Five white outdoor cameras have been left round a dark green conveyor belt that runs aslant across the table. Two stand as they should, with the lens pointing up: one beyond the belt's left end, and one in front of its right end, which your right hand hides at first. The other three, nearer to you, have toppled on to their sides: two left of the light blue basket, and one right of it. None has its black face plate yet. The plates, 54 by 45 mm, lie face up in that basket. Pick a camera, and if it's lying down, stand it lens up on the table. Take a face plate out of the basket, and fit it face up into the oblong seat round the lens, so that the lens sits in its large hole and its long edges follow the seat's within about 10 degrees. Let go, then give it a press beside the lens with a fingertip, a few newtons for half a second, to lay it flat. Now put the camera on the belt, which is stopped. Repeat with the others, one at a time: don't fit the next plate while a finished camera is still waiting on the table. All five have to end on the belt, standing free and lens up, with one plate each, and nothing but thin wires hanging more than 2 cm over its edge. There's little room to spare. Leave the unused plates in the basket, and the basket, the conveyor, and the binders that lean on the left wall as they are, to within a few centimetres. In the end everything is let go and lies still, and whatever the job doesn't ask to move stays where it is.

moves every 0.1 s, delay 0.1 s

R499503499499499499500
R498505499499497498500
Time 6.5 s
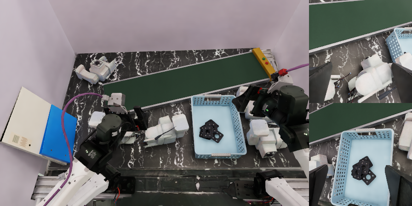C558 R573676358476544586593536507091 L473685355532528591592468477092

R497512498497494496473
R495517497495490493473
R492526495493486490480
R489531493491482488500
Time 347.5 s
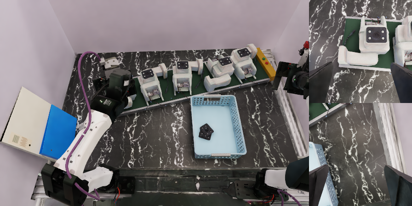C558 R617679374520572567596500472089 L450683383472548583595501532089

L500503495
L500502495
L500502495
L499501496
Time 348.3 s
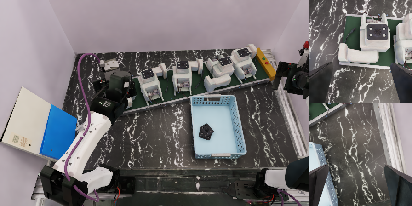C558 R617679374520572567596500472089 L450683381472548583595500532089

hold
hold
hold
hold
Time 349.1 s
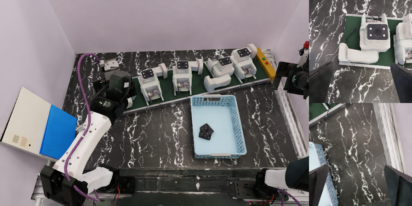C558 R617679374520572567596500472089 L450683381472548583595500532089

hold
hold
hold
hold
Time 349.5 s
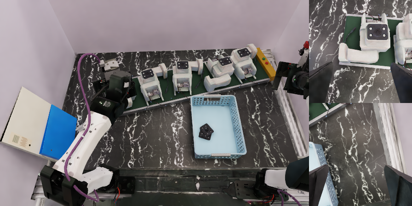C558 R617679374520572567596500472089 L450683381472548583595500532089

done
